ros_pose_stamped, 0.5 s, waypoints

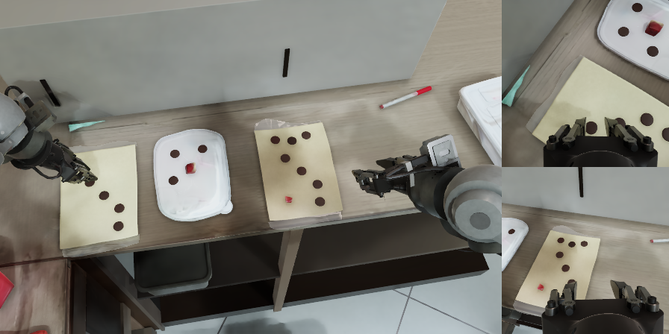R 497 -255 154, 62 17 -77, 26 -97 0, 53. L 632 295 43, 18 -27 -95, -85 -53 -1, 30. Camera 118 27 916, 48 -8 -88, -16 -99 0
right_pose: {position: {x: 0.4966, y: -0.2548, z: 0.1544}, orientation: {x: -0.933, y: -0.121, z: -0.336, w: 0.045}}
right_gripper: {position: 0.0533}
left_pose: {position: {x: 0.6316, y: 0.2946, z: 0.0425}, orientation: {x: 0.863, y: -0.478, z: 0.147, w: 0.076}}
left_gripper: {position: 0.0302}

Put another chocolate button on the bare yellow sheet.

right_pose: {position: {x: 0.4968, y: -0.2550, z: 0.1545}, orientation: {x: -0.933, y: -0.121, z: -0.336, w: 0.045}}
left_pose: {position: {x: 0.6063, y: 0.1258, z: 0.0407}, orientation: {x: 0.926, y: -0.336, z: 0.163, w: 0.057}}
left_gripper: {position: 0.0371}
